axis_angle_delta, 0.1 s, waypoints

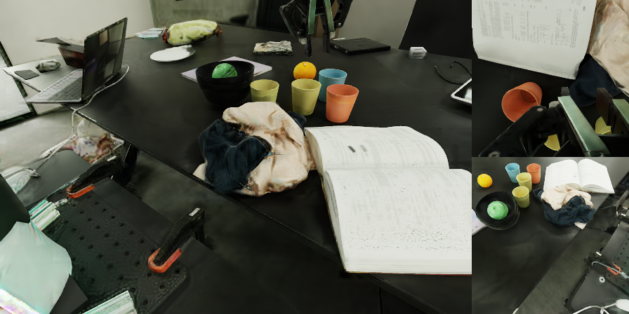R 603 -51 212, 5 -15 -99, -74 65 -14, 33. Camera 56 -314 371, 60 54 -59, 66 -75 -3

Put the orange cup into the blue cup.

position: 7.4 -0.5 -6.1; rotation: 0.26 -0.14 0.96 8.7; gripper: 3.5
